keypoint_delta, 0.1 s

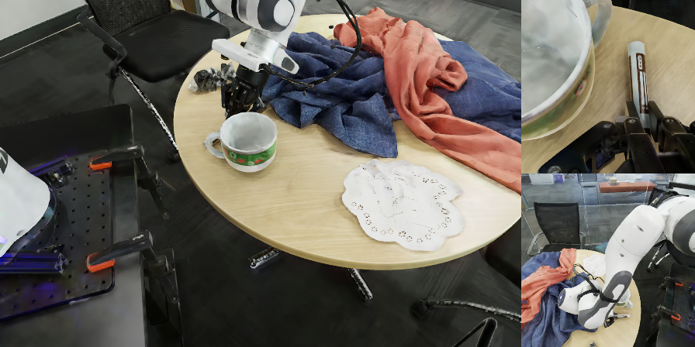R -87 590 629, -43 76 -49, -73 2 69, 15. Camera 606, -2 78 63, 100 2 0

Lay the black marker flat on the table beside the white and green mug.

R500499502487499511509497489
